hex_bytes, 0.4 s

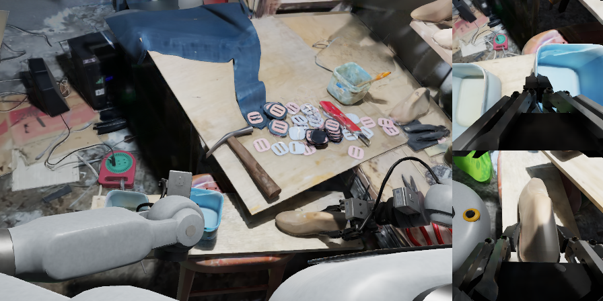R 322 872 409, -70 70 14, 6 -15 99, 53. L -37 844 427, -1 84 54, 100 4 -5, 3. Camera 838, 7 81 58, 100 -9 0

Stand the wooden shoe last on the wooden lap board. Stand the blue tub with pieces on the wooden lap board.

7FA806802800800800E047FF8088057FE7F8801FFF
